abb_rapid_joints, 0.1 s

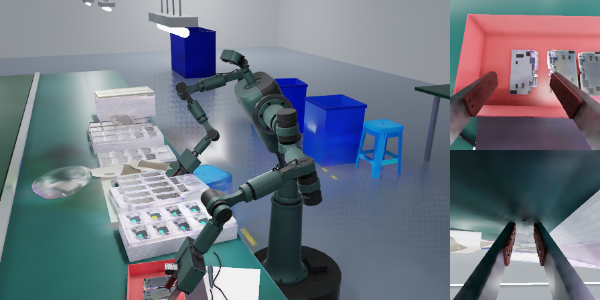R joints 13 88 120 106 6 -75 143, 587 -133 15, 68 15 -72, -21 98 1, 20. L joints -22 6 9 -69 -106 44 19, 640 820 77, 54 1 -84, 3 -100 0, 60. Base. Head 11 62. Camera 637 1837 871, -14 -93 -34, -99 15 0
T_ROB_R: MoveAbsJ [12.6,88.1,120.1,106.4,5.6,-74.9,143.2], vmax, fine, tool0;
T_ROB_R: g_MoveTo 20.1;
T_ROB_L: MoveAbsJ [-21.8,5.8,8.8,-69.3,-105.9,43.7,19.4], vmax, fine, tool0;
T_ROB_L: g_MoveTo 60.3;
Set_base [0.0,0.0,0.0];
Set_head [11.1,62.0];

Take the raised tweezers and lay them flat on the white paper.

T_ROB_R: MoveAbsJ [13.7,88.0,120.6,108.1,6.2,-75.4,142.9], vmax, fine, tool0;
T_ROB_R: g_MoveTo 19.3;
T_ROB_L: g_MoveTo 60.2;
